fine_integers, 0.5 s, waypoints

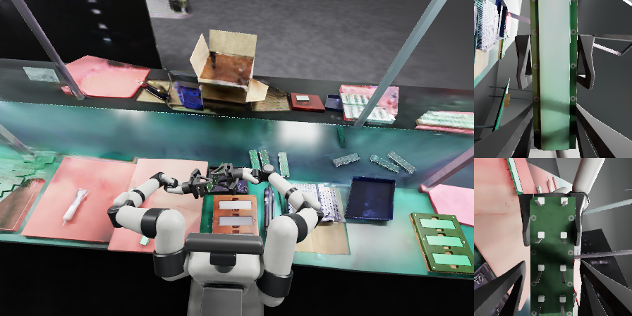R 408 77 217, -9 97 -24, 29 26 92, 61. L 371 89 224, 7 -96 25, 29 26 92, 43. Camera -154 -23 1235, 56 0 -83, 4 -100 3
40847,7723,21694,-2587,-22784,-17580,6102,37135,8933,22439,12935,2570,-2026,4337

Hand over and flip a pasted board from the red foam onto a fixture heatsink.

41056,7556,21471,-2719,-22860,-17587,3421,37156,8940,22473,12937,2573,-2022,3414
